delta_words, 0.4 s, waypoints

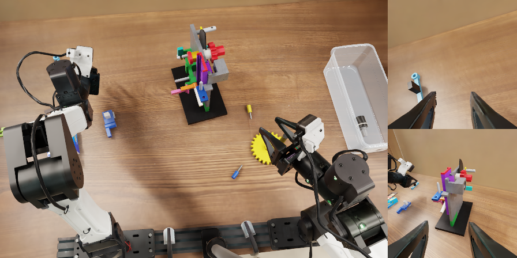R 165 640 259, -59 14 80, 81 9 58, 43. L -322 784 505, -15 47 87, 96 28 1, 37. Camera 891, -1 93 37, 100 1 0

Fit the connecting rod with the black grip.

R right 28 down 9 away 14 tipaway 2 cw 11 tipright 4 open 1 L left 57 down 17 away 21 tipnear 6 ccw 15 tipright 11 close 1
